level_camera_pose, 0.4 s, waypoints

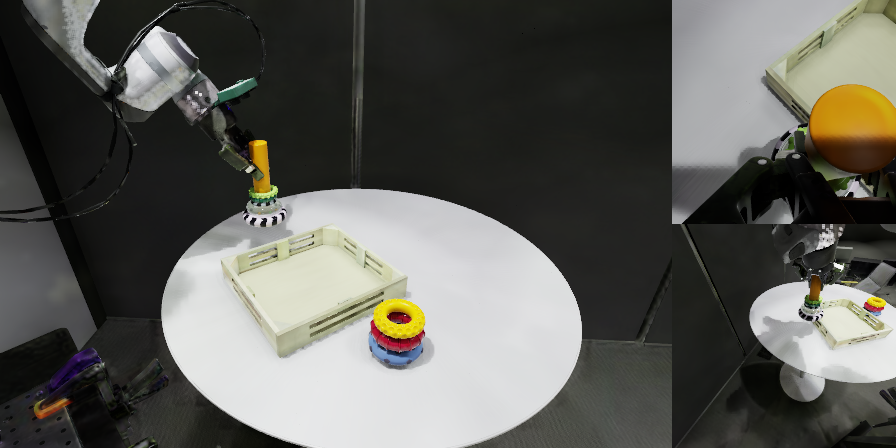R -171 320 831, 61 79 -8, -14 1 -99, 39. Camera 531, 0 48 88, 100 0 0
R457580458561579492486501401039

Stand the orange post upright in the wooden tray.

R465577437561579492486501401000
